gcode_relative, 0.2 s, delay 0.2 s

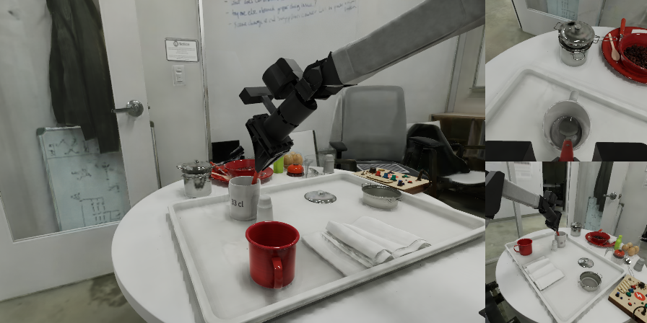R 547 159 147, 72 21 -66, 30 -95 3, 14. Camera 51 482 316, 85 -46 -25, -49 -87 -3

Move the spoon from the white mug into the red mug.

G91 G1 X-3.7 Y-0.8 Z26.2 A0.5 B-1.9 C0.0 S0.0
